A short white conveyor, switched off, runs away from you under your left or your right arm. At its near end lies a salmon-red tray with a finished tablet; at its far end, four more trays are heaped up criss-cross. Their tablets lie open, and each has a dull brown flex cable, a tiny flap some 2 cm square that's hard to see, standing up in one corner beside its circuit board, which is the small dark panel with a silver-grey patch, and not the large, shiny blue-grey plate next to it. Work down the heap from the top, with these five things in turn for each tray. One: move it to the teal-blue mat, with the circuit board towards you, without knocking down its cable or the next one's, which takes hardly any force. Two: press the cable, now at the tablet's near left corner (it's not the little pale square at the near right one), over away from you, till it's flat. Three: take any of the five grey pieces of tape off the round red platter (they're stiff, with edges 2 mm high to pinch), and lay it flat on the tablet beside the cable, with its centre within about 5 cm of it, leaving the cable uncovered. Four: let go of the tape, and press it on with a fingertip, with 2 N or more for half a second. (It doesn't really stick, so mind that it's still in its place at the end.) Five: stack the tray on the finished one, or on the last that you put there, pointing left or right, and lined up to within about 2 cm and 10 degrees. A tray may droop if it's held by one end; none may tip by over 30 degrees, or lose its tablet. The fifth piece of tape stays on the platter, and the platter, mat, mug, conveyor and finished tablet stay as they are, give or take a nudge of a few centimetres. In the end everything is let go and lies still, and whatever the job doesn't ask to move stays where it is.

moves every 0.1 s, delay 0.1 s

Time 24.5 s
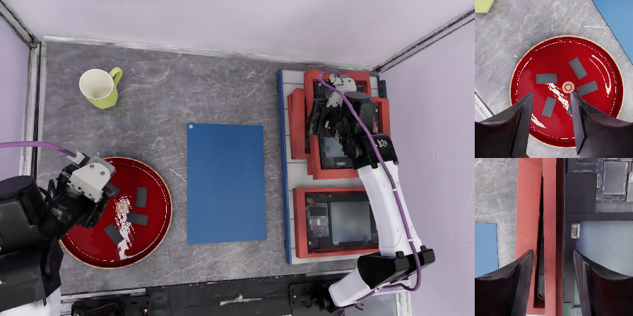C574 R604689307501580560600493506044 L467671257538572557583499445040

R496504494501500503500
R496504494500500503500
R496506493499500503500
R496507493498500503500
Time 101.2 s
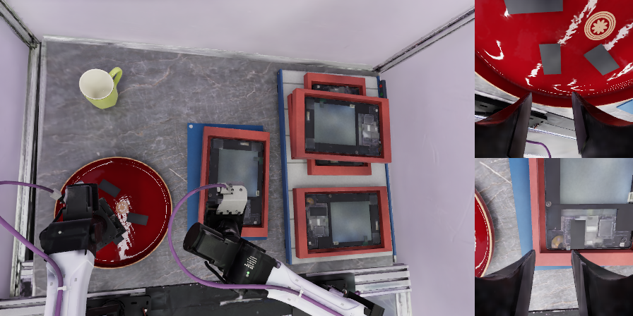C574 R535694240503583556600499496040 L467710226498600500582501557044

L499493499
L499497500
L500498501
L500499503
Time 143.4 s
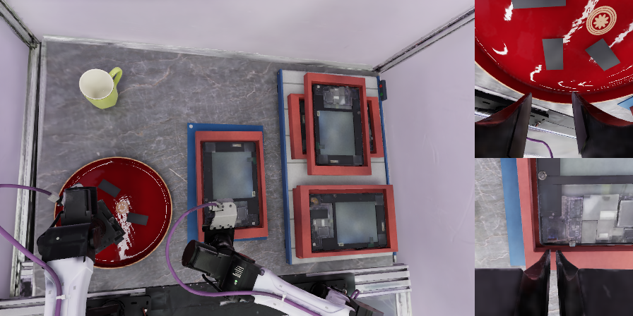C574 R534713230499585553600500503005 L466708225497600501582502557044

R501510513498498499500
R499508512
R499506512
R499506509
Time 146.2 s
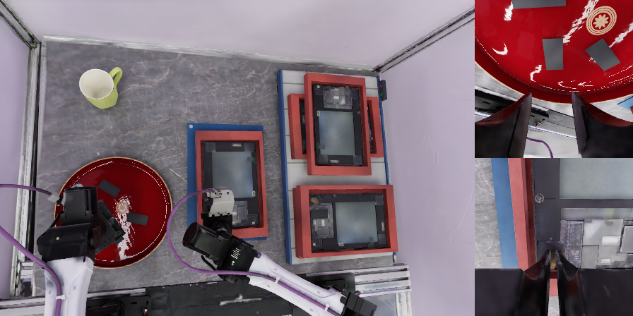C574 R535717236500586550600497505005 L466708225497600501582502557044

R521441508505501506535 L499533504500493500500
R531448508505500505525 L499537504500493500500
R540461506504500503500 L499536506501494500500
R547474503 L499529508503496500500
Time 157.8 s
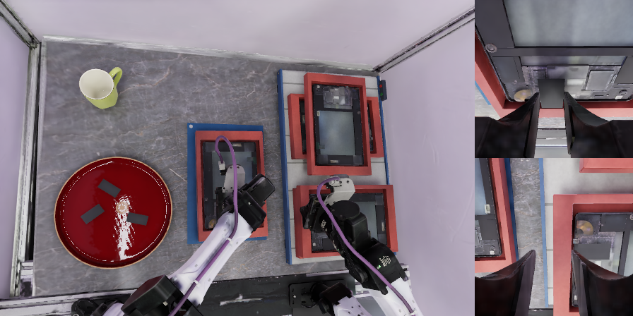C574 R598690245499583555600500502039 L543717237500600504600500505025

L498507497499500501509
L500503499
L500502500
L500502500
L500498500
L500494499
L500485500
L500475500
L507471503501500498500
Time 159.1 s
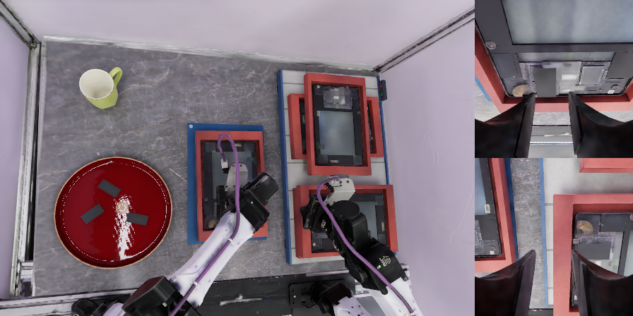C574 R598690245499583555600500502039 L545714238501600505600498504036

L515500501501500496500
L512502502501499496500
L511503502501499496500
L508506500500499497500
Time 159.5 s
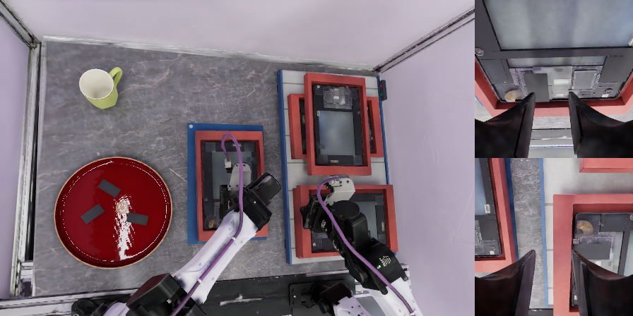C574 R598690245499583555600500502039 L548716239503600506600497503036

L505507497
L504507497
L504505497499499499500
L504504498
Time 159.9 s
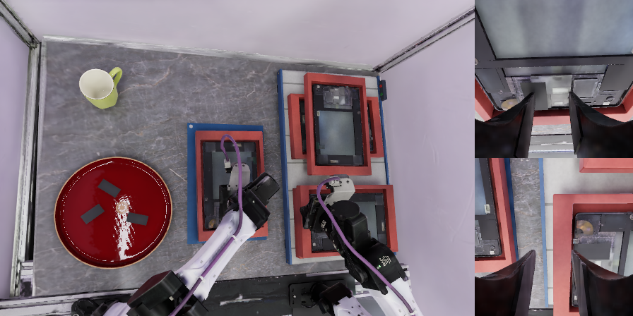C574 R598691244499583555600500502039 L548718239503600506600497503036

L504506497
L504506497
L504506497
L504506498
L504506498
L504506498
L504506498
L504506497
L504506498
L504506497
L504506498
L504506498
L504506498
L504506497
L504506498
L504506498
L504506498
L504506497
L504506498
L504502498
L504498498
L504485498500499498500
L503472498500499497500
R497500500 L498460499501501496500
R494500499 L494447502503503495500
R487500499 L485444508507508492504
R479501498 L477443512511513490505
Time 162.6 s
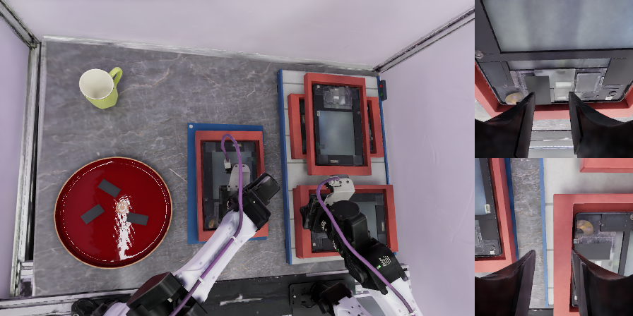C574 R598691244499583555600500502039 L547716238502600506600498501036

R470501498 L467449518514516488500
R464499498 L460461520514519489500
R460495499 L462470522515521489500
R458491501503503502500 L465474524516523488500
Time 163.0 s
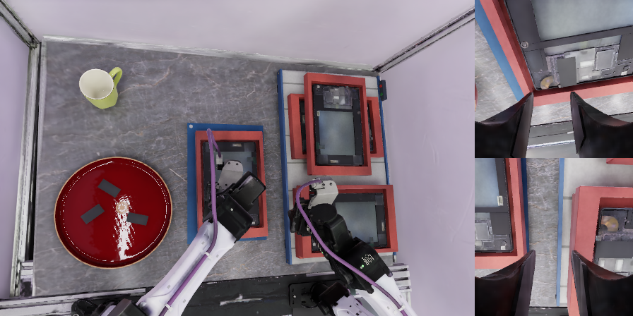C574 R589694242499585553600498505039 L535705242510598514599492488040

R458490501503503502500 L468473524517524488500
R458491501503504501500 L469470525518525487500
R458492500502504501500 L470468525518525486500
R458493499502504500500 L470469525518525486500
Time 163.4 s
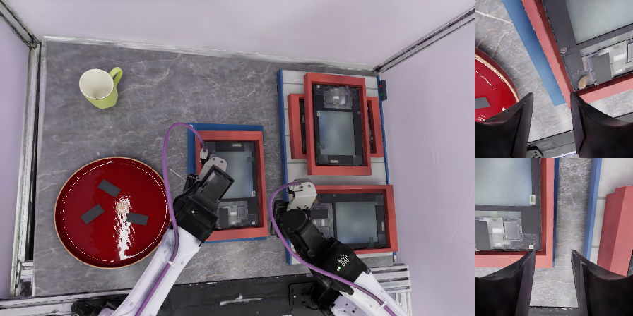C574 R575694241497584554600499506039 L521702247519596522594488469040

R459493499502504500500 L470470524518526487500
R460493498502503500500 L471471523519526487500
R460493498502503500500 L471470522519527487500
R460493498502503500500 L471470521519527487500
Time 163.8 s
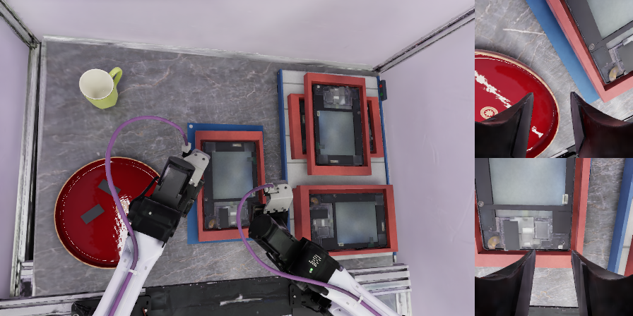C574 R561695240497584554600499507039 L508699253532591528585486450040

R460493498502503500500 L471469521519528487500
R460494497502503500500 L472469519519528487500
R461494496502503499500 L473469518519528487500
R462495496502503499500 L473467517519528487500
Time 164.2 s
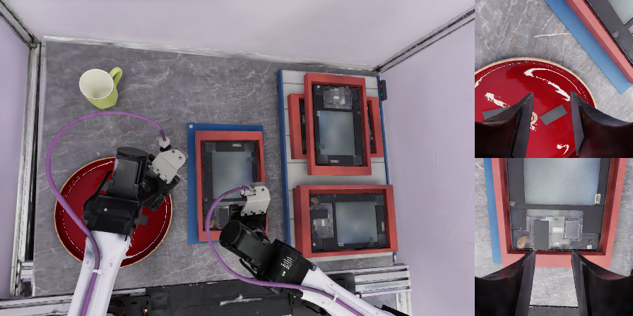C574 R547695238496584554600500507039 L495696260544584531573486433040

R475494498502503499500 L486469513516523489500
R484494498502503499500 L489470514515522489500
R490494499502503498500 L492474510513520490500
R488492500502502499500 L489474511512519489500
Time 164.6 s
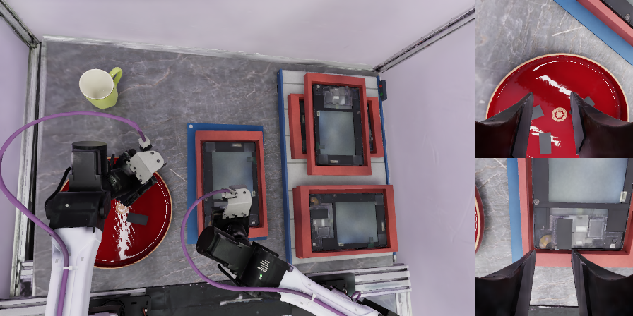C574 R538696237497584554600500506039 L486692264555577531558491419040

R489493500 L491476508510513491500
R494495499 L495476506509512491500
R497494499 L499477504508512491500
R497493500 L498476506508511491500
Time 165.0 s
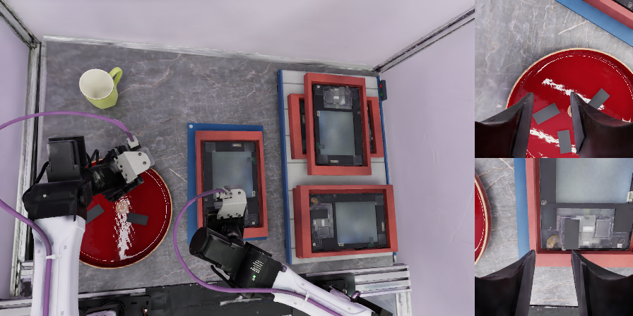C574 R535696237497584554600500505039 L481691266561574529548494413040

R496493500 L497478506507509492500
R496493500 L498479504506508492500
R497494500 L501478503506506492500
R498494500 L500478504506506492500
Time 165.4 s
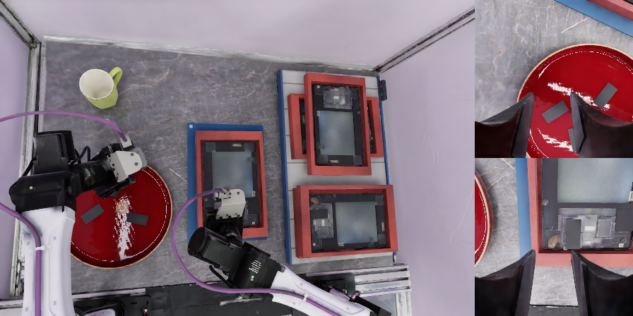C574 R535695237497584554600501505039 L478690268565571527542497409040

R498494500 L499478504505505492500
R499494500 L500478505505505492500
R499494500 L502480503504503492500
R499494500 L505481501504502493500
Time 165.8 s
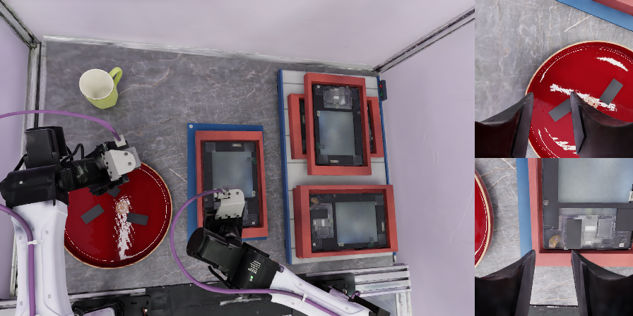C574 R534695237497584554600500505039 L476689269567570526538499408040

R500496500 L507480500503502493500
L506481501503501493500
L506480501503501493500
L505483502503500494500
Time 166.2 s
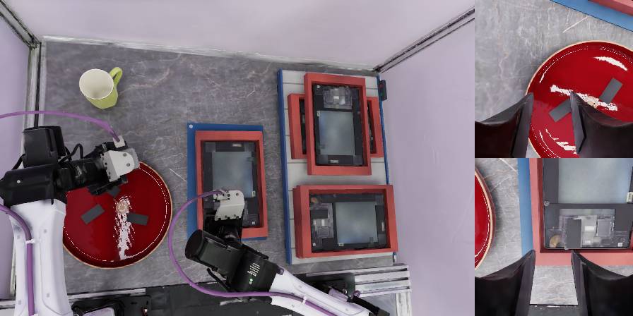C574 R534694237498583556600499505039 L476688269568569526537499407040

L504488501502500495500
L504493500501500497500
L502495500
L500497500
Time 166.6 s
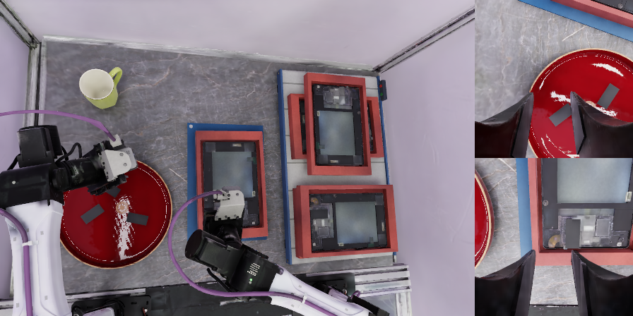C574 R534694237498583556600499505039 L477685269571565527536498407040

L500498500
hold
hold
R498502504500500500505
R496504508501500500505
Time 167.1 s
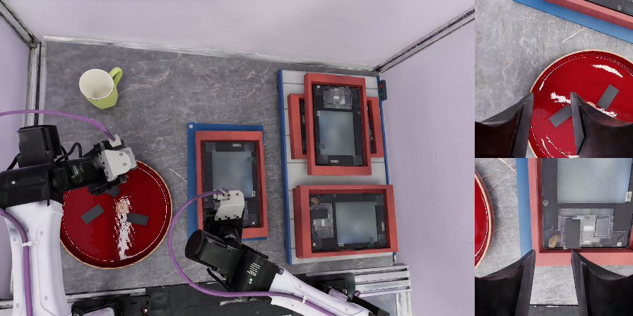C574 R534694237498583556600499505040 L477684269572564527536498407040

R492508519502500499500
R489511529503500499500
R486512538504500500500
R487513544505500499500
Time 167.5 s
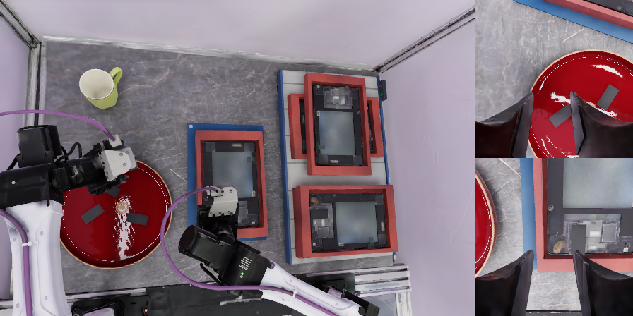C574 R531697240499583556600498505044 L477684269572564527536499407040

R488512546506499499500
R486511546507499499500
R487513542506498499500 L499502500
R488515540506499499500 L499502500
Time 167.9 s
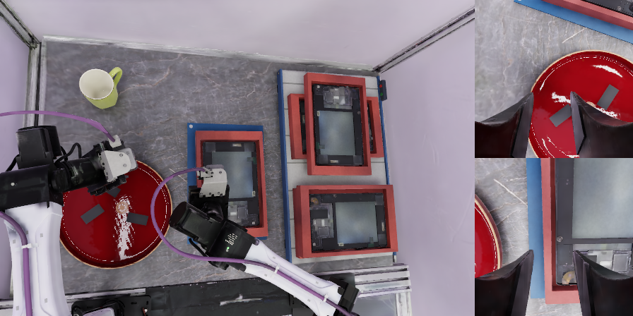C574 R526703252501581559600496504044 L477684269572564527536499407040

R492521531505499500500 L499502500
R496524523504499500500 L499502500
R499519516503499500500 L499502500
R502520510 L499502500
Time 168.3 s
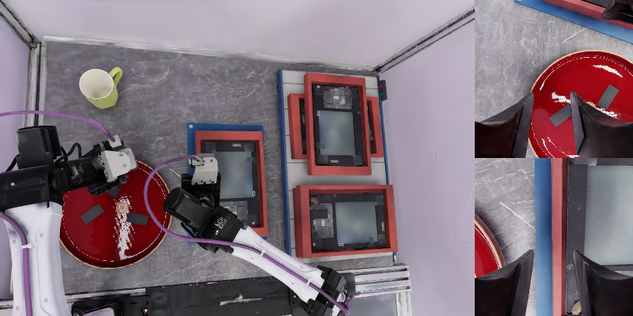C574 R523709259500579561600496504044 L477684269572564527536499407040

R505523507 L499502500
R507525505
R507522505
R507519505
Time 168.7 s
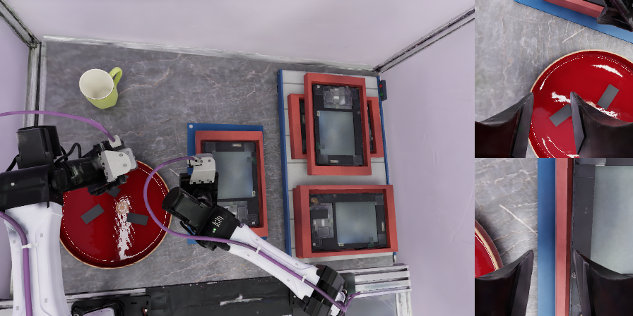C574 R522713260500578562600497505044 L477684269571564527536499407040

R507516504
R508516503499500498500
R508515503
R508515503
